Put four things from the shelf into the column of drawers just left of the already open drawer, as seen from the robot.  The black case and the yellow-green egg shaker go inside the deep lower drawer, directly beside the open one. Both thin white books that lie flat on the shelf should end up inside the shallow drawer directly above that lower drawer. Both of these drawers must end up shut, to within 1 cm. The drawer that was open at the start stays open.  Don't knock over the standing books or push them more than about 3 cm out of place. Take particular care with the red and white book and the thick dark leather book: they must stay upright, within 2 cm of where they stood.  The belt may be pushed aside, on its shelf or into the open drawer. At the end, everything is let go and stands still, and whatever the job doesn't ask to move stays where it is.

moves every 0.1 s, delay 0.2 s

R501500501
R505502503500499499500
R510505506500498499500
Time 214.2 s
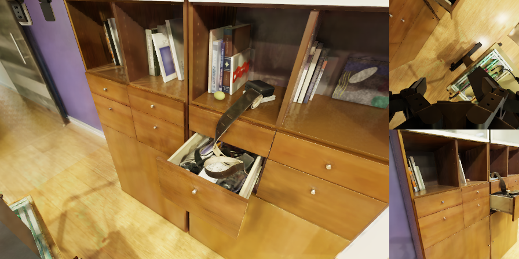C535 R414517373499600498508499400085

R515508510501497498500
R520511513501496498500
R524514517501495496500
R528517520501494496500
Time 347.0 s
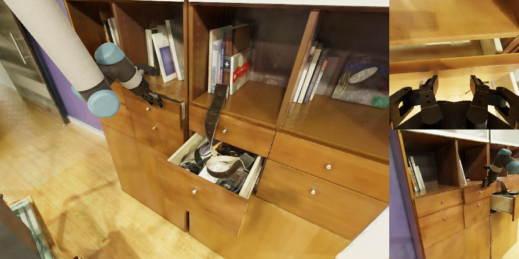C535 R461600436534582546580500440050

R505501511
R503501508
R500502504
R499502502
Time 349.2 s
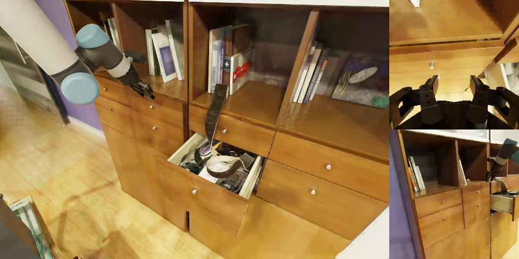C535 R454587429534582546580500440050

hold
hold
hold
hold
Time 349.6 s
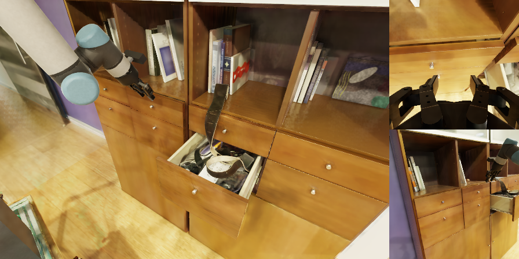C535 R454587429534582546580500440050

done
